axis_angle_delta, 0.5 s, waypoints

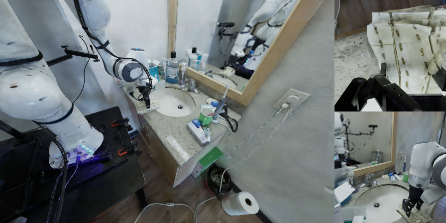R 377 113 33, 1 -1 -100, 19 98 -1, 69. Camera 209 -443 518, 37 61 -70, 86 -50 1

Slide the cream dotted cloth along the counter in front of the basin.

position: -0.3 -1.1 -0.1; rotation: 0.46 0.87 0.19 1.1; gripper: 8.8
